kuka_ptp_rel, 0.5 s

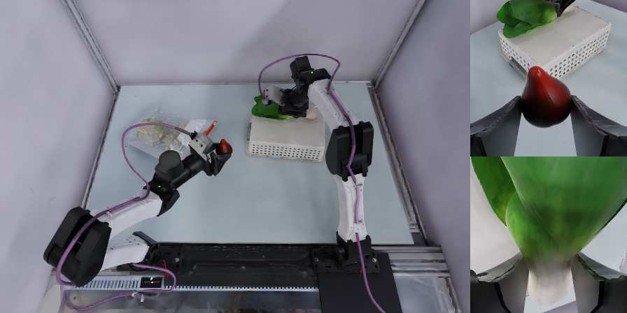R joints 14 132 125 -61 -8 -73, 514 -186 115, 32 22 -92, 95 -6 31, 41. L joints -30 69 24 41 17 1, 298 73 190, 68 -73 -5, -73 -68 0, 49. Camera -171 9 958, 50 3 -86, 1 -100 -3

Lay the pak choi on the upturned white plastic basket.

R: PTP_REL {A1 -0.01, A2 0.02, A3 -0.06, A4 0.10, A5 -0.02, A6 -0.01}
R: GRIP(16.6)
L: PTP_REL {A1 0.00, A2 -0.08, A3 0.00, A4 -0.19, A5 0.00, A6 0.00}
L: GRIP(42.4)
